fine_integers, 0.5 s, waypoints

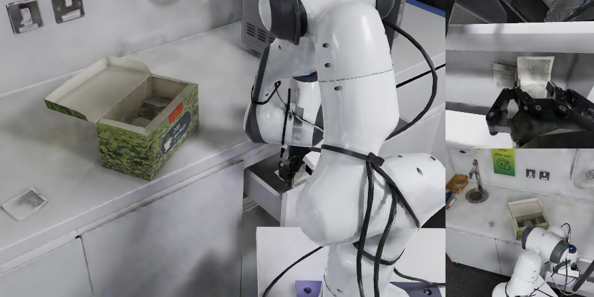R 492 41 -152, 12 -5 -99, -62 78 -11, 67. Camera -651 217 784, 81 2 -59, 3 -100 0
49249,4122,-15156,-10107,28658,-1303,6713

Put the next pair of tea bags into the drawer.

50549,3770,-16414,-9979,28468,-1260,2765
